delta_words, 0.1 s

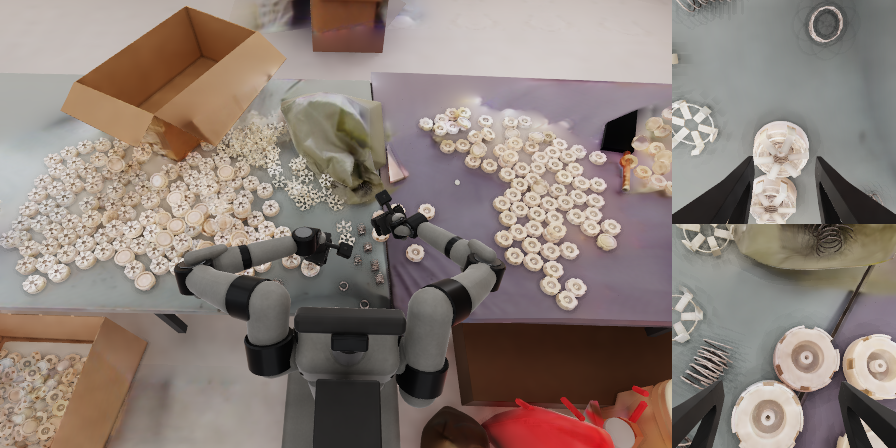R 166 1157 731, -31 76 57, 86 -4 52, 73. L -48 1128 558, 9 100 -2, -24 0 -97, 39. Camera 1233, 0 85 52, 100 0 0

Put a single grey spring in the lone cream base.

R right 35 up 3 away 15 tipaway 1 cw 5 tipleft 1 open 1 L right 32 down 6 near 28 tipnear 1 cw 2
